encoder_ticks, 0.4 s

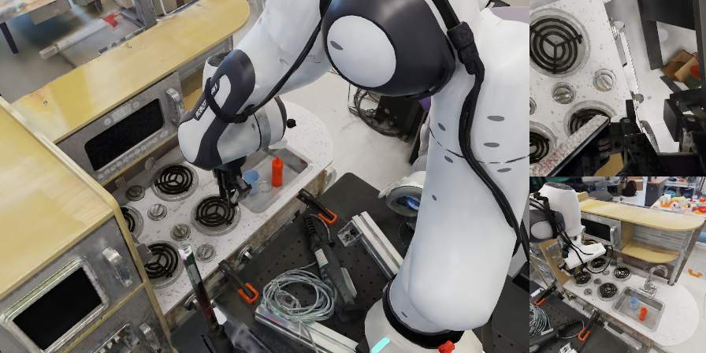R joints 20 12 -15 -146 20 152 -89, 439 40 241, -6 9 -99, -97 22 8, 32. Camera -54 425 1077, 45 -45 -78, -71 -71 0
2277,2180,1876,392,2273,3783,1033,32

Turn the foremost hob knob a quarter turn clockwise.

2261,2315,1941,467,2296,3852,888,32
